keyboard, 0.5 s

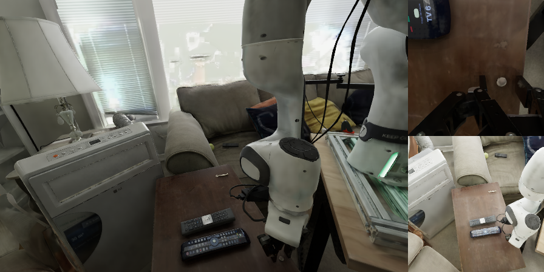R 172 510 273, 0 100 -1, 98 0 21, 36. Camera 529, -4 42 90, 100 8 0

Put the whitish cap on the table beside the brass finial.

> f6 x1
